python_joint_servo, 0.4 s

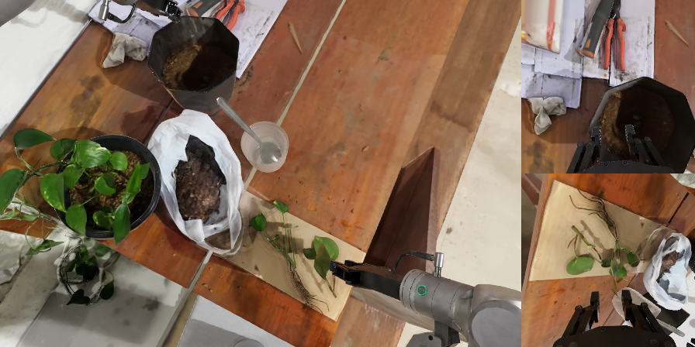R joints 95 63 -119 -124 -48 -28 18, 302 -74 113, 9 58 -81, -36 78 52, 27. L joints -114 48 124 -67 -131 54 22, 599 377 221, 44 0 -90, 1 -100 0, 32. Camera 217 48 769, 28 10 -95, 36 -93 0
right.servo_j([1.654, 1.105, -2.078, -2.156, -0.843, -0.490, 0.318])
right.gripper.move(0.027)
left.servo_j([-1.986, 0.835, 2.166, -1.165, -2.294, 0.938, 0.380])
left.gripper.move(0.032)

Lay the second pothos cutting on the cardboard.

right.servo_j([1.803, 1.216, -2.021, -2.222, -0.687, -0.636, 0.400])
right.gripper.move(0.028)
